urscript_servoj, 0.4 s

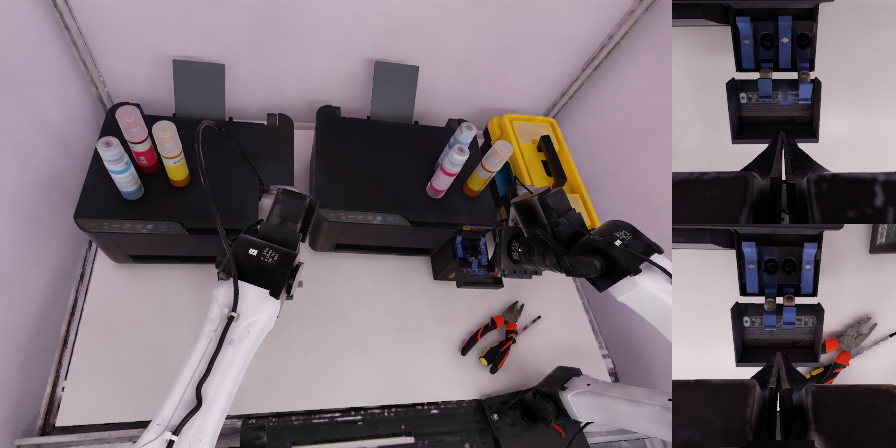R joints 22 71 65 -59 15 29, 251 -235 187, 48 -9 -87, -18 -98 0, 0. L joints -29 82 74 -55 -10 -18, 288 172 191, 49 -7 -87, -14 -99 0, 0. Camera 36 211 821, 46 -22 -86, -20 -97 15
servoj([0.3825, 1.2379, 1.1421, -1.0365, 0.2568, 0.5113]) # right
rq_move(255) # right
servoj([-0.4990, 1.4287, 1.2911, -0.9517, -0.1831, -0.3104]) # left
rq_move(255) # left

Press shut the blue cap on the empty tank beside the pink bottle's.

servoj([0.4473, 1.1833, 0.9885, -0.8707, 0.3276, 0.5532]) # right
servoj([-0.4805, 1.3681, 1.1600, -0.8050, -0.1977, -0.2774]) # left
